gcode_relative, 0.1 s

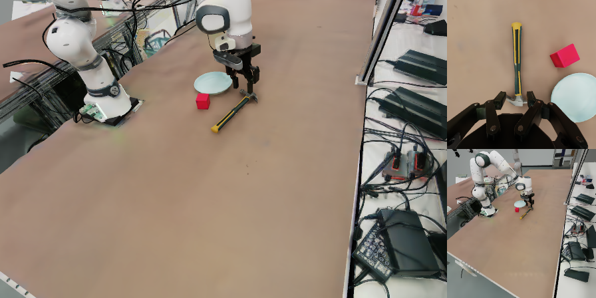R 532 221 78, 0 -1 -100, -97 24 -1, 50. Camera 848 -537 646, -34 57 -75, 91 41 -11

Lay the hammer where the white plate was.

G91 G1 X0.0 Y-0.1 Z-9.4 A0.0 B0.0 C0.0 S49.7
